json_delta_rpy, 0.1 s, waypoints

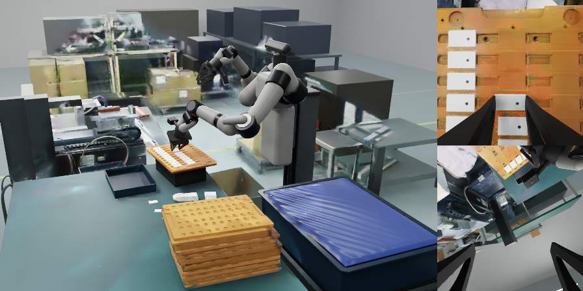R 278 -253 404, 76 3 -65, 31 86 40, 89. L 434 -137 122, 11 -48 -87, -99 -15 -4, 34. Camera 923 1758 846, -33 -88 -34, -94 35 0

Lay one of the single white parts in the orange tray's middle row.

{"left": {"position": {"x": 0.1, "y": 2.0, "z": -6.6}, "rotation": {"roll": -0.1, "pitch": 0.0, "yaw": -0.6}, "grip": 0.34}}
